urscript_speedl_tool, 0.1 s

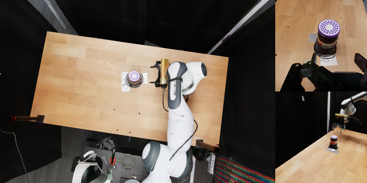R 78 1434 254, -73 69 4, 4 -1 100, 87. Camera 1582, 0 99 11, 100 0 0

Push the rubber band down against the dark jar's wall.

speedl(in_tool([0.000, 0.000, 0.000, 0.00, 0.00, 0.00]), a=5)
rq_move(0)
